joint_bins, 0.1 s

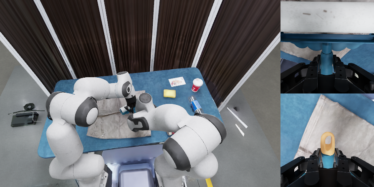R joints 16 -15 14 -165 10 160 125, 347 -72 130, 15 8 -99, -49 87 0, 30. L joints -1 17 -27 -126 -18 125 -91, 397 -43 113, -40 -22 -89, 51 -86 -1, 26. Camera -164 -46 1181, 56 -3 -83, -6 -100 0

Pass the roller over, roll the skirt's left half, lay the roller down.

128 128 128 128 128 128 128 209 128 128 128 128 128 128 128 1
